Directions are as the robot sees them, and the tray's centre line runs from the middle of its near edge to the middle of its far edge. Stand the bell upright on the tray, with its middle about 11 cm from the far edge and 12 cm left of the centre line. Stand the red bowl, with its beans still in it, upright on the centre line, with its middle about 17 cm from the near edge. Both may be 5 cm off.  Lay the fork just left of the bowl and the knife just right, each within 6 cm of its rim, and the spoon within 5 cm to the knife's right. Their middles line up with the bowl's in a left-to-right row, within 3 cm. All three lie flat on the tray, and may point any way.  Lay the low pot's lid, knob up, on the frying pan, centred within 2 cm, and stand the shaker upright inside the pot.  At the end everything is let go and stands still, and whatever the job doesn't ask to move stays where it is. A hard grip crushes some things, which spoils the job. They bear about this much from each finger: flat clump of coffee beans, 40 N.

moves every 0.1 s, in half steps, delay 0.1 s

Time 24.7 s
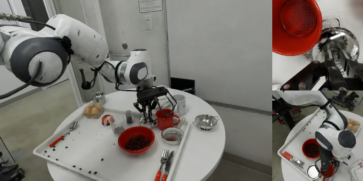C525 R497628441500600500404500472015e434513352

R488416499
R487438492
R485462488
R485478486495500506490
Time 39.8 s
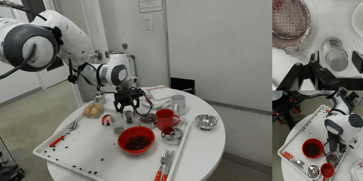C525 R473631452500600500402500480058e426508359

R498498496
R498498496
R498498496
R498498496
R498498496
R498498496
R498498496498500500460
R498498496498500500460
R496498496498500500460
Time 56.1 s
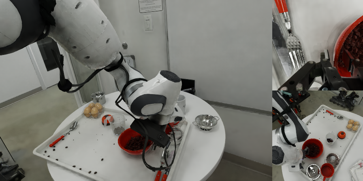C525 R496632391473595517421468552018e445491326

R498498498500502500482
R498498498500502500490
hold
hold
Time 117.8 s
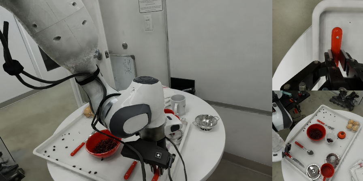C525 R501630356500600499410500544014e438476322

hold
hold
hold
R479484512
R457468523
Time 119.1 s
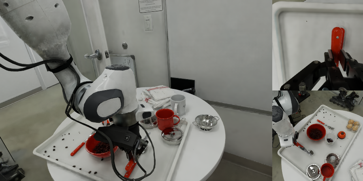C525 R477622368498600499410498544014e427466326

R431506536503504494490
R448526528501504494490
R469542521501504494490
R491538511501502494490
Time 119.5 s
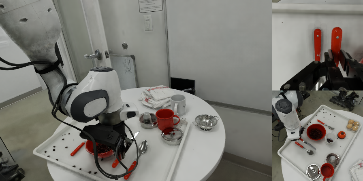C525 R466625373498600499411498545014e424465330

R503550506
R511556505
R513558506
R517548510
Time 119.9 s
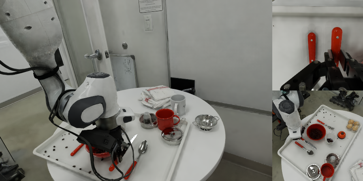C525 R464630372498600499411498545014e425468332

R519544512
R521538514
R521536512
R521536512
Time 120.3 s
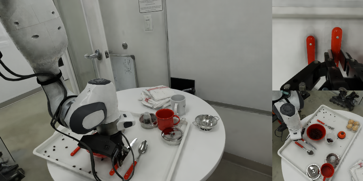C525 R464634372498600499411498545014e427471334

R519536512
R519538512
R519536512
R519530510
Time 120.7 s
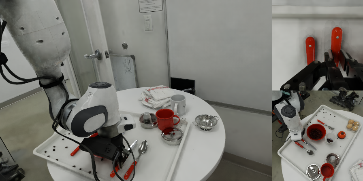C525 R464637373497600499411498545014e428473335

R521522510
R521518510
R519514510
R519514510
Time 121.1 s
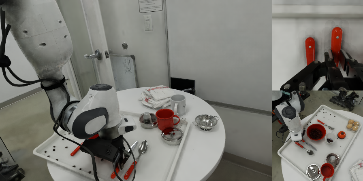C525 R464638373498600500411498545014e429475336

R515514508
R509512505
R506508503
hold
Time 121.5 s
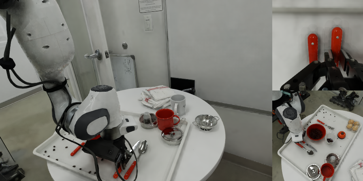C525 R466640374500600500411500545014e429476338

hold
hold
hold
hold
R498500498500500500514
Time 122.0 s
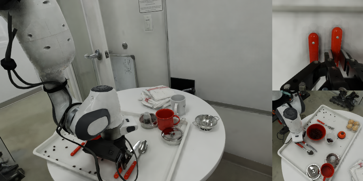C525 R466640374500600500411501545014e429477338

R498498498500500500511
R498498498500500500511
R498498498500500500510
R496470498
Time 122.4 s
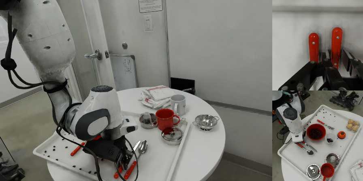C525 R467640374500600500411501545025e429476338

R494442495
R484408480500500502540
R470380462500500502540
R456362443500500504540
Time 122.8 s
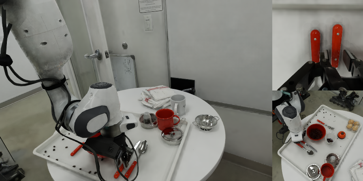C525 R467634374502600500411501545037e426471335

R444352429500500504540
R439350421498498504540
R447386436498496504531
R447388436498496504524
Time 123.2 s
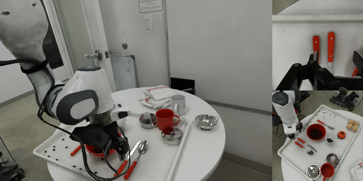C525 R463616366502600500412501547069e417458325

R448398442498496504515
R448400442500496504507
R459422455
R467444468
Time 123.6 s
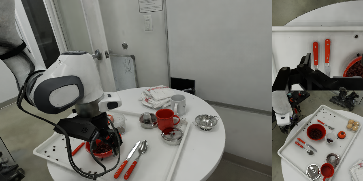C525 R458605360502600500411501546085e408449317

R474466479
R479480486
R483488488
R485488490
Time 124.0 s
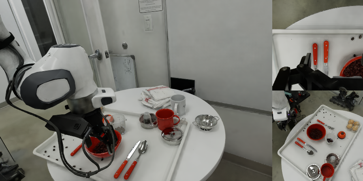C525 R457602358501600500411501546085e403446313

R491488491
R494488495
R496492498
R498496500
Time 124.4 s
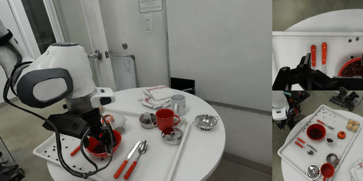C525 R455600357500600500411500545085e401446312

hold
hold
hold
hold
R502504500
R502504500
R502504500
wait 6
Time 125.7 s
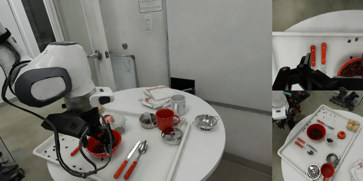C525 R455600357500600500411500545085e401445312

hold
R504500502
R504500502
R504500502
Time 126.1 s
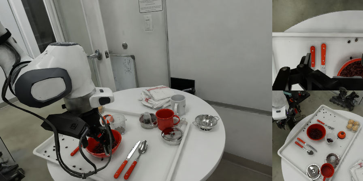C525 R455601357500600500411500545085e401446312

R504500502
hold
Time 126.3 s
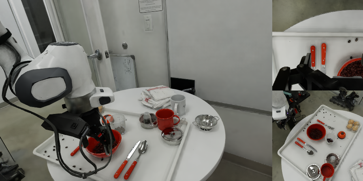C525 R455600357500600500411500545085e401446312

done
